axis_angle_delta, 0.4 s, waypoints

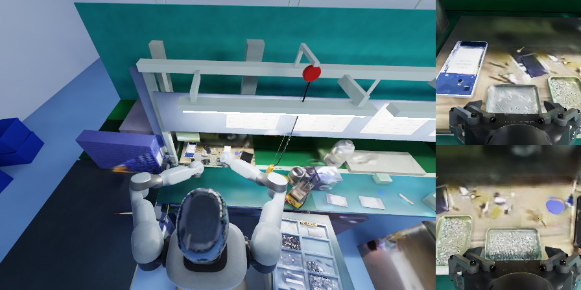R 712 -100 49, 55 -2 -84, -4 -100 0, 102. L 723 100 48, 74 -2 -67, -3 -100 0, 103. Camera -119 -37 1193, 66 1 -75, 2 -100 1

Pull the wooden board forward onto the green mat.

right position: -2.6 -2.6 3.0; rotation: -0.06 -1.00 0.03 5.0; gripper: 10.3
left position: -1.8 0.7 3.1; rotation: 0.09 -1.00 0.01 1.0; gripper: 10.3
